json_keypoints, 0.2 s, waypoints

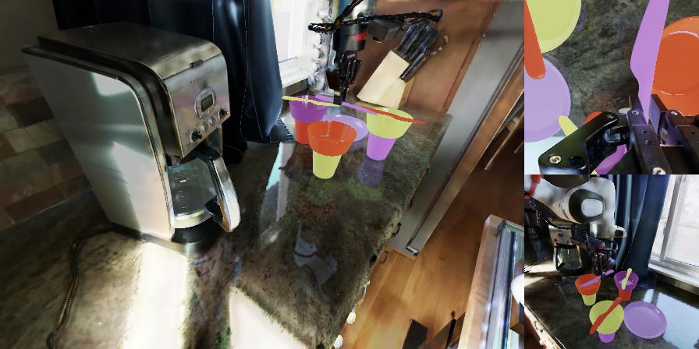R 534 -70 190, -5 0 -100, 2 100 0, 15. Camera 270 537 428, 52 -60 -61, -75 -66 1
{"arm": {"points": [540.7, -69.8, 309.6, 534.2, -87.5, 189.9, 534.7, -52.8, 189.7]}}

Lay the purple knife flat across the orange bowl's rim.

{"arm": {"points": [536.4, -36.9, 309.5, 533.9, -46.9, 189.5, 533.6, -26.9, 189.5]}}
